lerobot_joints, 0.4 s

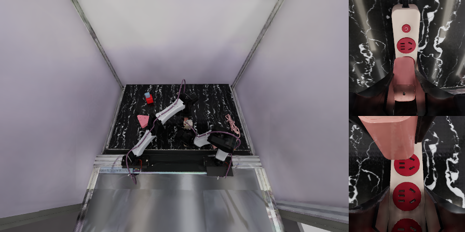R joints 62 99 29 24 55 38, 260 -82 24, 92 -2 -40, -1 -100 2, 46. L joints -50 144 148 -86 -4 -49, 304 -74 106, 15 -6 -99, -2 -100 6, 27. Camera -168 -2 964, 50 2 -86, 1 -100 -2
{"right_j1.pos": 62.1, "right_j2.pos": 98.6, "right_j3.pos": 29.4, "right_j4.pos": 24.5, "right_j5.pos": 55.3, "right_j6.pos": 38.0, "right_grip.pos": 53, "left_j1.pos": -50.0, "left_j2.pos": 144.1, "left_j3.pos": 147.6, "left_j4.pos": -85.6, "left_j5.pos": -3.8, "left_j6.pos": -48.5, "left_grip.pos": 31}

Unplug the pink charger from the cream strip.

{"right_j1.pos": 62.2, "right_j2.pos": 99.5, "right_j3.pos": 28.8, "right_j4.pos": 27.1, "right_j5.pos": 55.1, "right_j6.pos": 37.1, "right_grip.pos": 2, "left_j1.pos": -50.0, "left_j2.pos": 144.1, "left_j3.pos": 147.6, "left_j4.pos": -85.6, "left_j5.pos": -3.8, "left_j6.pos": -48.5, "left_grip.pos": 0}
